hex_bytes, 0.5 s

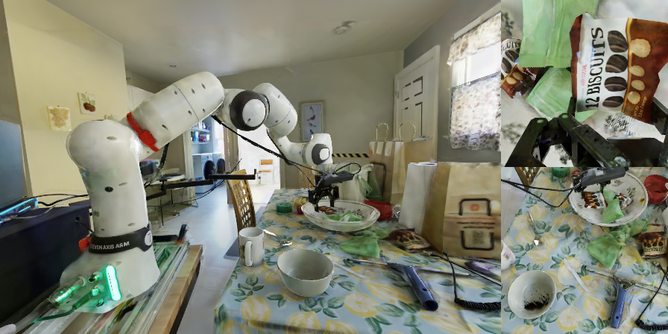R 327 298 901, 6 100 6, -97 7 -25, 79. Camera 377, 0 9 100, 100 5 0

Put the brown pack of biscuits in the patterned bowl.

80380687D7EC8077F5000
